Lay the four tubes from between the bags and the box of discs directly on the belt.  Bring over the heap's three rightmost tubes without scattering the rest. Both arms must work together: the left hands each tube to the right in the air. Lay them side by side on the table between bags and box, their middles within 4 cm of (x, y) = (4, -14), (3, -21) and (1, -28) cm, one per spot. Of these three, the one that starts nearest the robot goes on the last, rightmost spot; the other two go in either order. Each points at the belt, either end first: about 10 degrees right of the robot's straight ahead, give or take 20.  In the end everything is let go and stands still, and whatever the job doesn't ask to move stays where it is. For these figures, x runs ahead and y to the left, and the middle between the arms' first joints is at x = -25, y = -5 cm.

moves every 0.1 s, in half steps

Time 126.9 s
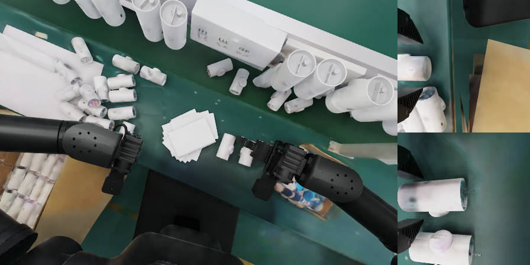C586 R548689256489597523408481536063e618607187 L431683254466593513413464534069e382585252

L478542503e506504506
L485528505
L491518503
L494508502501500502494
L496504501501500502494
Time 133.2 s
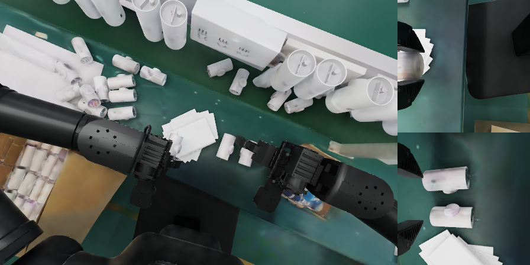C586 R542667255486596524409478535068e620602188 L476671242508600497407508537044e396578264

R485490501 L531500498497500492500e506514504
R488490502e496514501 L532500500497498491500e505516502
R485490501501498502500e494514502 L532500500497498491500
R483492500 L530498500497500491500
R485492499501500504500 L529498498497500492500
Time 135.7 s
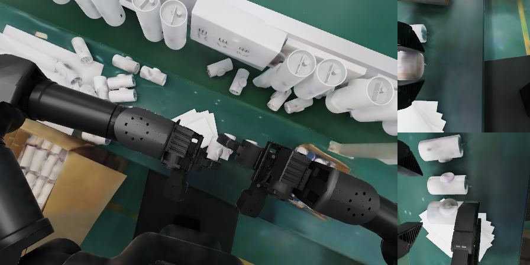C586 R526659257478594527411470534073e615609195 L511669239541590484416544533044e409587270

R478510503501500504500 L528500501497500492500
R485508501e498500507 L519500500
R491514499 L509500501e500512500
R494518502 L503500503e495512498
R494520502
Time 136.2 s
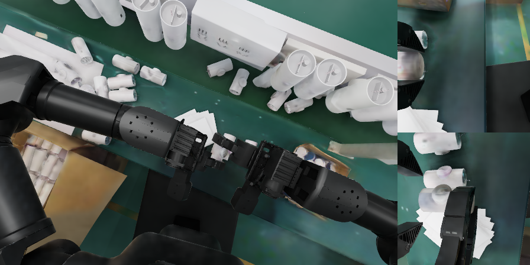C586 R523661257477593528411468534073e614610197 L515669238543588482418547532044e410589270

R494520500
R494520500
R494518500
R496512499
R497510499
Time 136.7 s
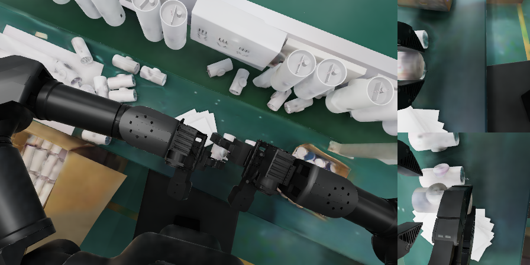C586 R522665258477593528411468534073e613612198 L514669239543588483418547532044e410589270

R497512499
R496514499
R496512499
R497510499
R497510499
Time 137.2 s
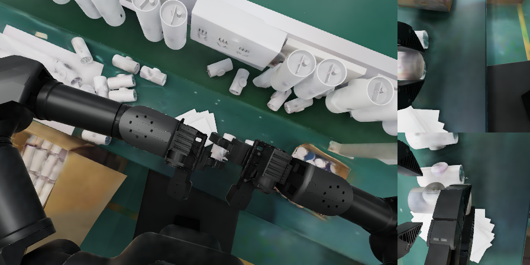C586 R521667258477593528412468534073e612613198 L515669239543588483418547532044e410589270

R497510499
R497510499
R497510499
R497508499
R497508499
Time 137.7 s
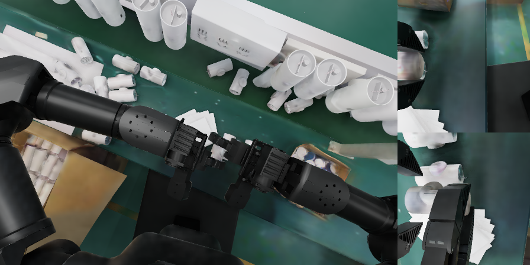C586 R521669258477593528412468534073e612614198 L515669239543588483418547532044e410589270

R499506498
R499506496
R499506498
R497508499
R497508499
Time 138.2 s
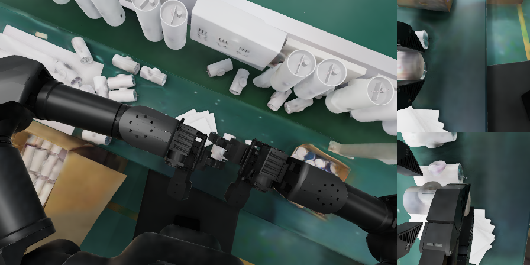C586 R521670259477593528412468534073e612614198 L515669239543588483418547532044e410589270

R497508499
R497508499
R499508498500500500460
R499506498500500500460
R499504498498500501460
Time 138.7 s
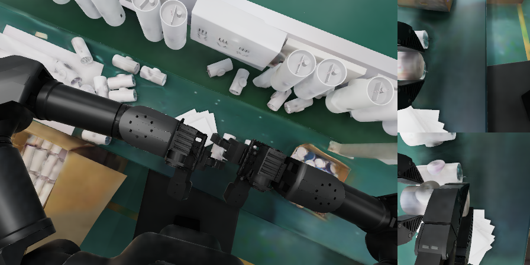C586 R520670259477593528412468534045e611615198 L515669239543588483418547532044e410589270

R499504498498500501460
R501504497500500500460
R501502497500500500460
R501502497499500498460
hold
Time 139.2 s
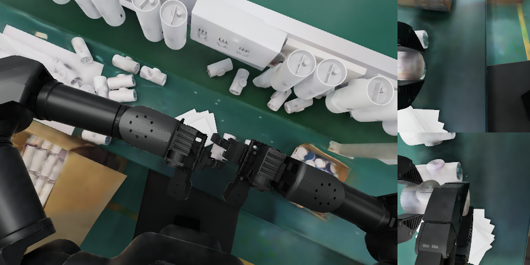C586 R520671259477593528412468534043e611615198 L515669239543588483418547532044e410589270

hold
hold
hold
L500500500499500498514
hold
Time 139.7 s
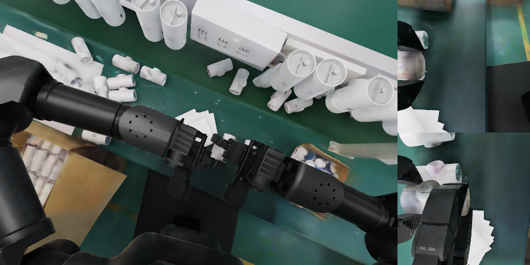C586 R520671258478594528411469534043e611615198 L515669239544588482418547532049e410589270

hold
R499498503 L499500498500500500495
R499498503 L499500498500500500492
L500500500500500500493
hold
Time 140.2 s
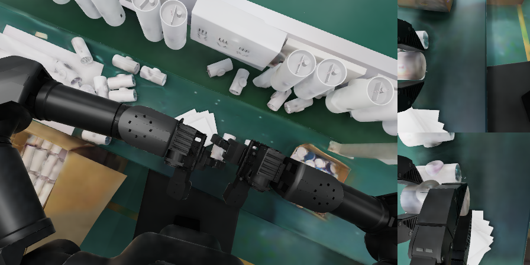C586 R520671258478593528411469534043e611615198 L514669239544588482418547532048e410589270

hold
hold
hold
L498496501500500500523
L496492501500500500523
L491482503500500500517
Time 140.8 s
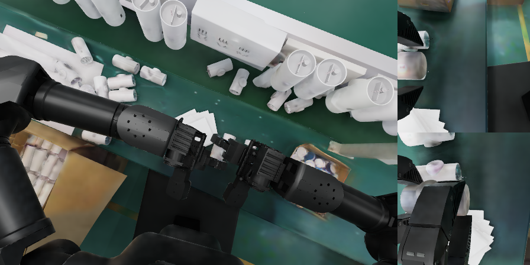C586 R520671258478593528411469534043e611615198 L514668239544588483418547532066e409589270

L486476503500500500507
L487474505
L487474505
R502500499 L487472505
L485472505
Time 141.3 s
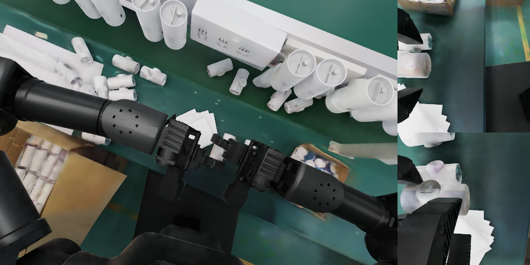C586 R520671258478593528411469534043e611615198 L510662240544588483418547532070e404586268

L491482503
R508500497 L489486504
R514500497497500497490 L482484502
R518500496 L479480505
R516498499499500496490 L479480505
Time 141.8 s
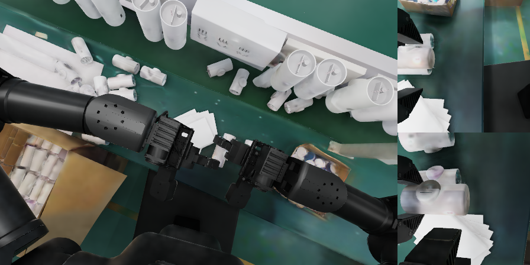C586 R523671257479594526411471535043e612614197 L506658241544588483418547532070e400583266

R520500497500500494490 L479480505
R520500497 L476480504
R518498498499500496490 L476480504
R516498499499500496490 L480482505
R520498497500500494490 L489488504e486506490
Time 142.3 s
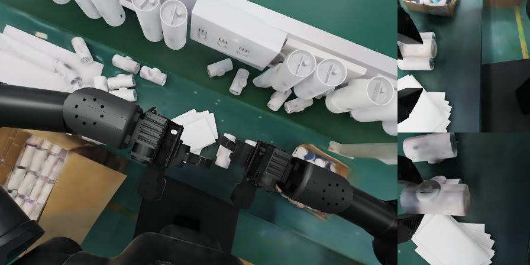C586 R527672256483595525410474535043e614612196 L501653243544588483418547532070e394582262

R528500495497500492490 L490492501e489508493
R530498494497500492490 L491494499
R530498496499500492490 L489494499
R530498496497500492490 L489492499
R530498494497500492490 L490492501
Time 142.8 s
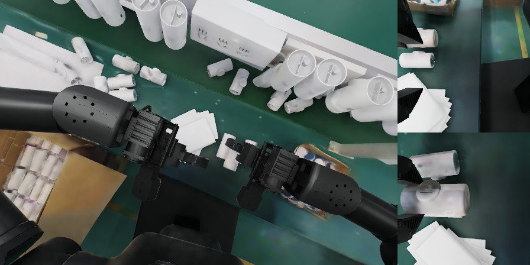C586 R534672254489597523408481536043e615609194 L498652243544588483418547532070e391582261

R533498497499500492490 L490492501
R532500495497500492490 L490494501
R520498497 L494496500
R521498499501500496490
R527500497500500494490
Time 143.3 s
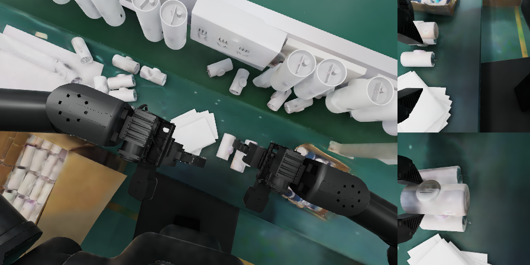C586 R541672253494598521408487536043e617607192 L497651244544588483418547532070e390582259

R532500495
R530498496499500496490
R532498495498500494490
R530498496498500494490
R532500495498500494490
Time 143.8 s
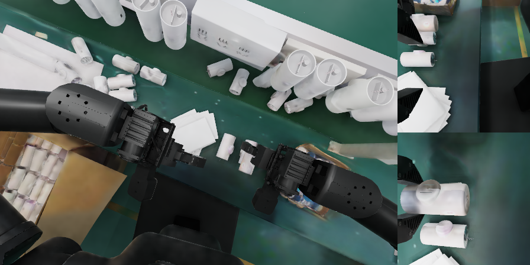C586 R548672251498598519407491535043e619603189 L497651243544588483418547532070e390582259

R532500495498500494490
R523500499
R523500499
R527500497e511474483
R534500495
